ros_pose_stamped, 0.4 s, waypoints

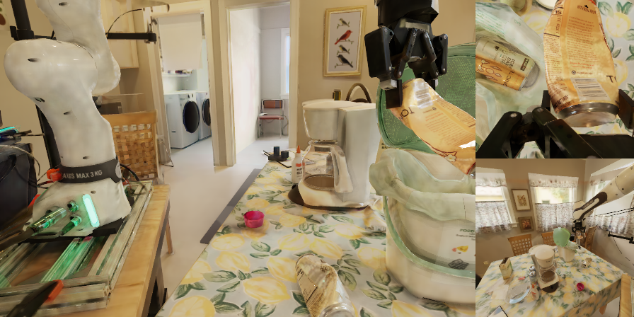R 561 -274 345, 2 -21 -98, -96 -27 4, 67. Camera 260 -633 383, 12 96 -27, 99 -14 -4
pose: {position: {x: 0.5611, y: -0.2735, z: 0.3455}, orientation: {x: 0.795, y: -0.597, z: 0.070, w: 0.077}}
gripper: {position: 0.0667}

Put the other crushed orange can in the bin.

pose: {position: {x: 0.6470, y: -0.2456, z: 0.3384}, orientation: {x: 0.828, y: -0.542, z: 0.002, w: -0.143}}
gripper: {position: 0.0658}
